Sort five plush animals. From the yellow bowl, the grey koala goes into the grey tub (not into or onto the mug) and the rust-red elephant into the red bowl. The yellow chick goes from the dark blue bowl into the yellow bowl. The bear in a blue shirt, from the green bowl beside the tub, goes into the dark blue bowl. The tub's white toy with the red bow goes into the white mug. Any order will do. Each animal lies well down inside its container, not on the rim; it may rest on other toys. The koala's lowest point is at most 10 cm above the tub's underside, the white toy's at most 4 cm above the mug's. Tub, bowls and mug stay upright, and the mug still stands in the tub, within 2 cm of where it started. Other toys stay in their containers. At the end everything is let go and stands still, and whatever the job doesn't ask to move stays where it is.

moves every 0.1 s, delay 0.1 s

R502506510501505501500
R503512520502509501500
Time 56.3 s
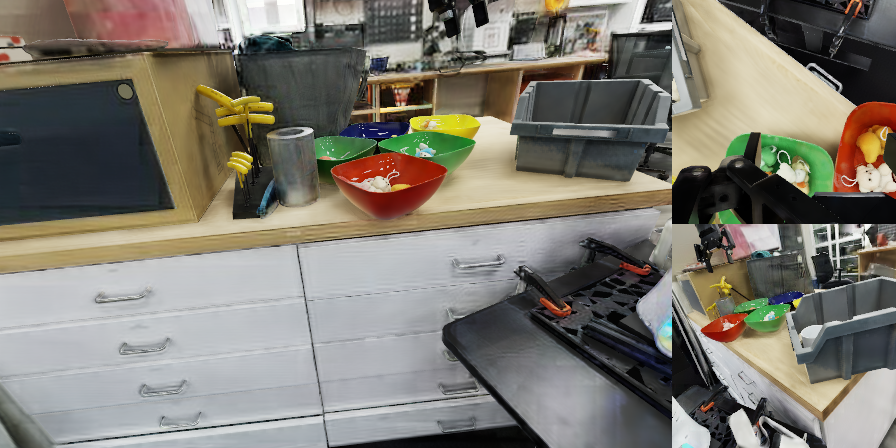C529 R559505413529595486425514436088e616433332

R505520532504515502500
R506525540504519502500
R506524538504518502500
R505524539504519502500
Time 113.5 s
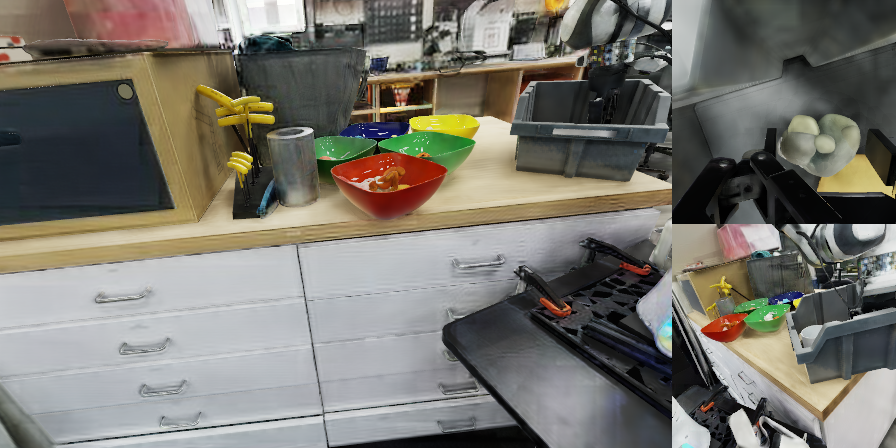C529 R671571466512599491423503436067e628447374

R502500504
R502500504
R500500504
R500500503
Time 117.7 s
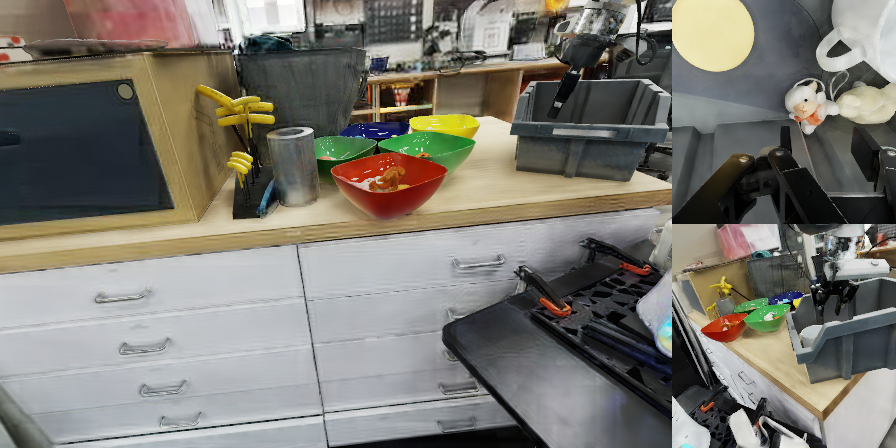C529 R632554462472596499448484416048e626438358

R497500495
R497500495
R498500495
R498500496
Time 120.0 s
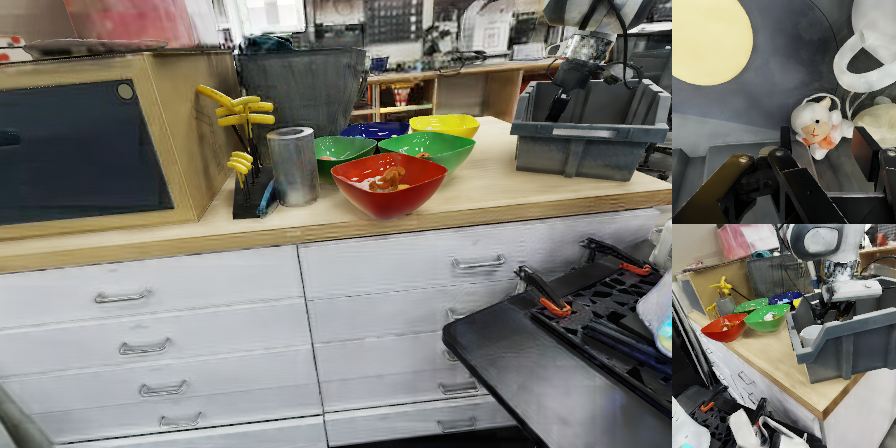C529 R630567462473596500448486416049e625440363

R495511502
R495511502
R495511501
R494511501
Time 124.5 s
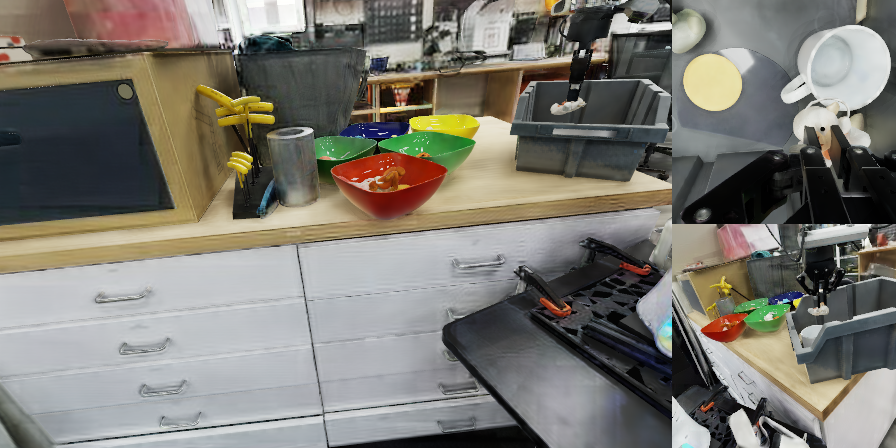C529 R636543450499600493441493419014e624434343

R509498474497504492490
R508497477498503492490
R508496479498503493490
R508496481498503493490
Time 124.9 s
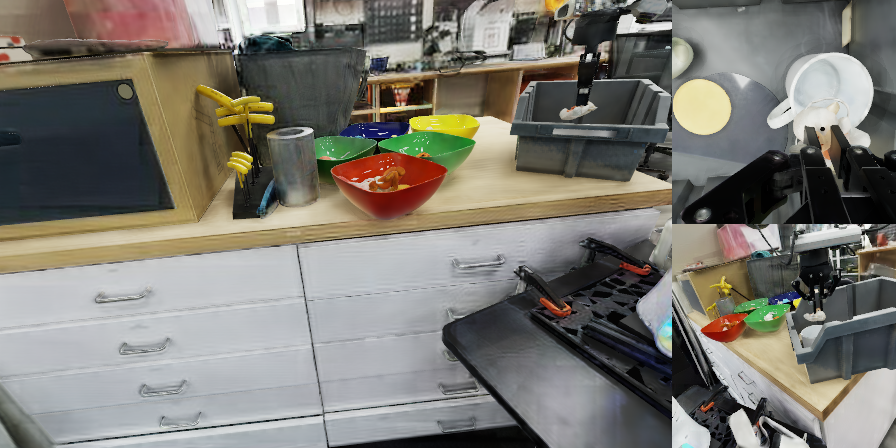C529 R638544445503599491440494420014e624434339

R508495482498504493490
R508496483498504493490
R508495484498503494490
R507495486499503494490
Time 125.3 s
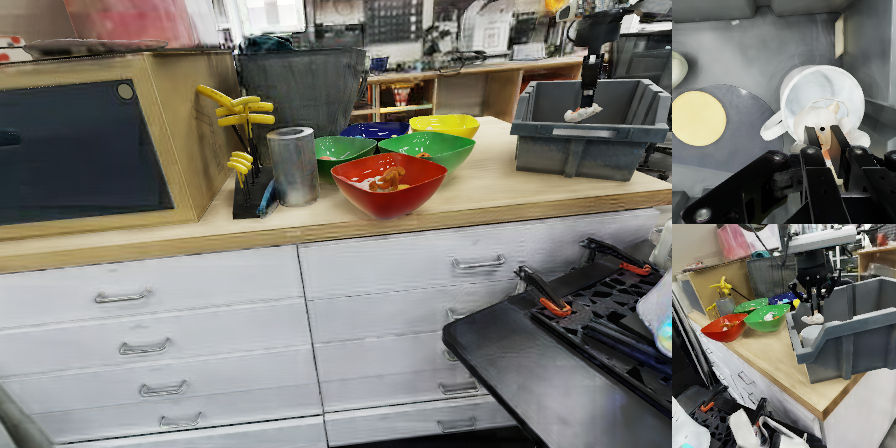C529 R639544442506599490439495421014e624434337

R507494488499503495490
R507494490499503495490
R506494492499503496490
R506494493499503496490
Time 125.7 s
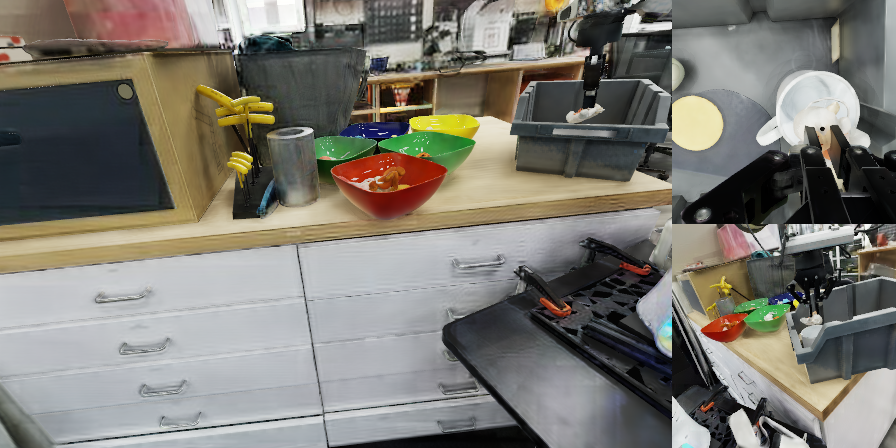C529 R639544440507599489439496421014e624434336

R506495493499503496490
R505495493499502496490
R503496495
R501498497
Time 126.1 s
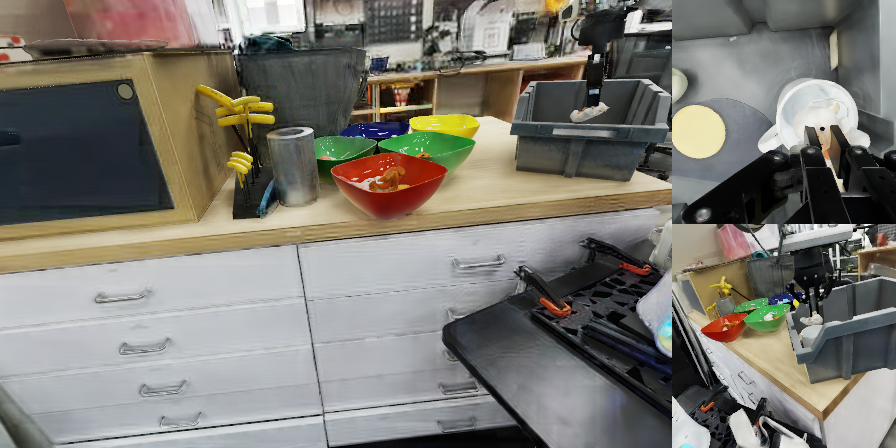C529 R640543439510599489438497422013e624434335

hold
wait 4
R502507503
R503514505
R504520506
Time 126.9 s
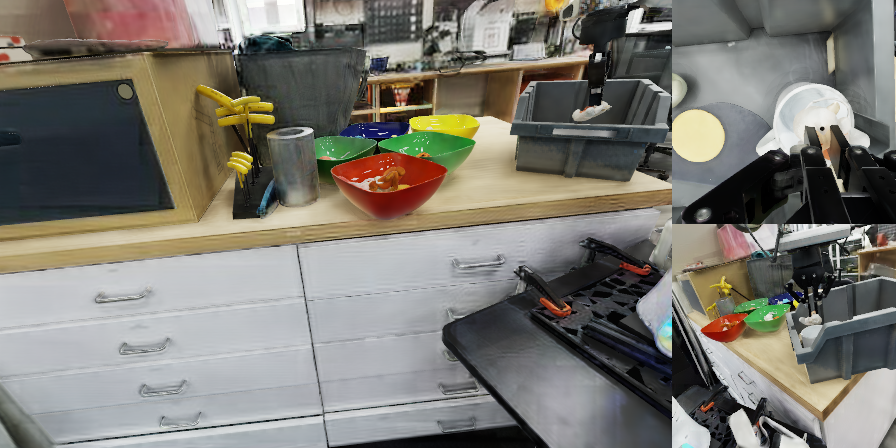C529 R640543438511599488437497422013e624434334

R504525507
R504528508
R504529507
R504529507
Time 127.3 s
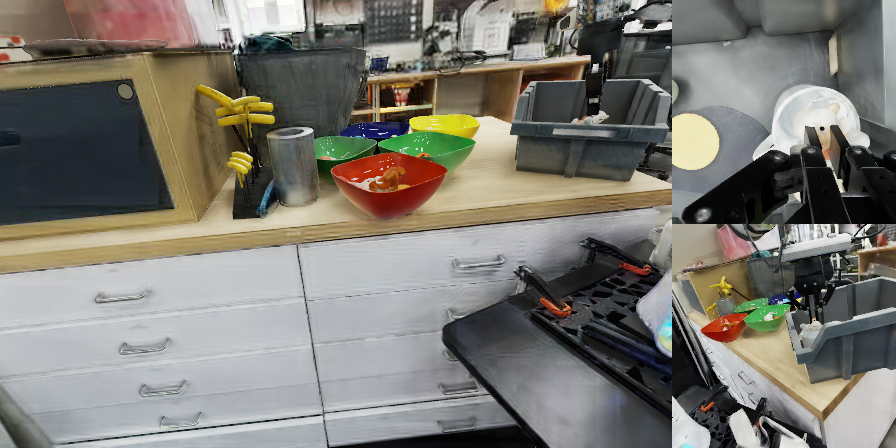C529 R640549438511599487437497422013e624434337

R504527507
R504525507
R504518506
R503516506
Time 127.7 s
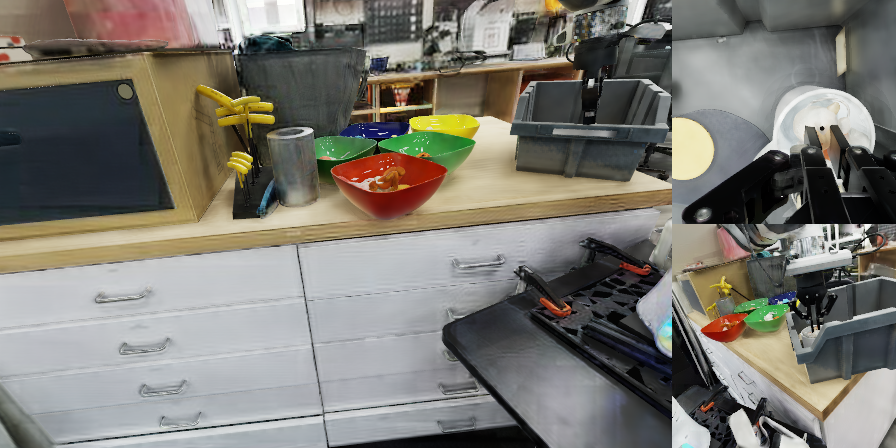C529 R640556438511599487438496422013e624434341

R503514506
R503514506
R504514506
R504514506
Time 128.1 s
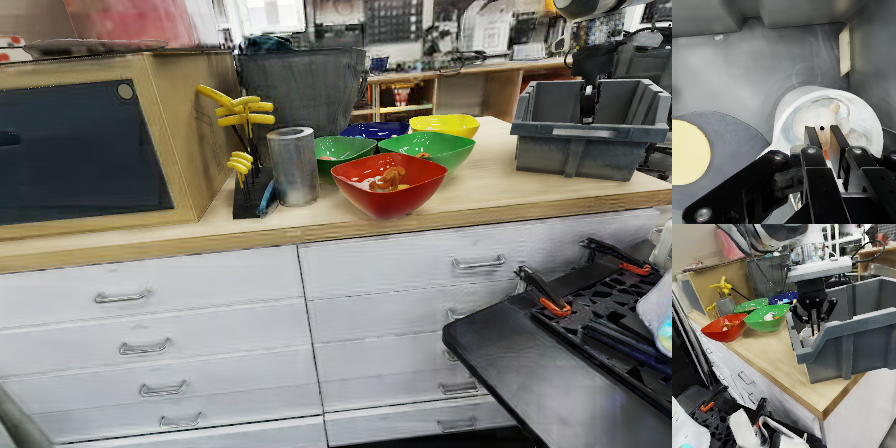C529 R640559438511599487438496422013e624434342

R504514506
R504512506502500500514
R504509506502500500512
R504507505502501500512
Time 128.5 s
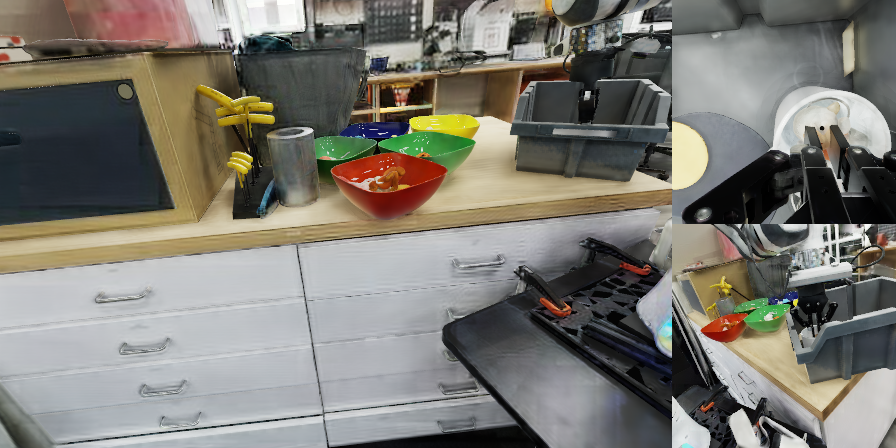C529 R640561438511599487438496422017e624435344

R504505505
R504505506
R504504505
R502503503
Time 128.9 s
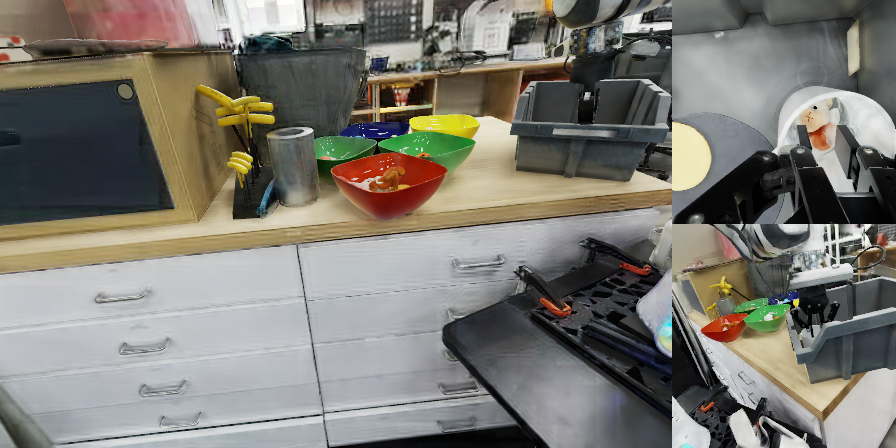C529 R641562439510599488437497422025e624435344

R501502502
hold
hold
hold
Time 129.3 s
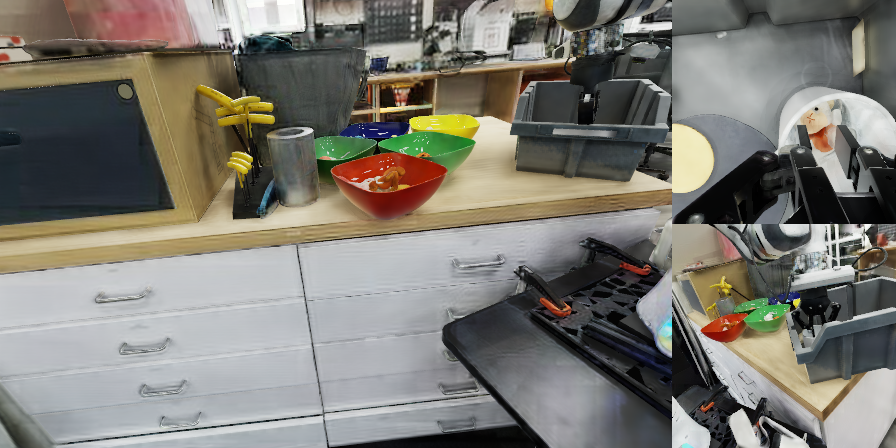C529 R641563439510599488437498422025e624435345

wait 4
R498486498
R496473495
R494451495499499500500
R491432494
R485422497498496501500
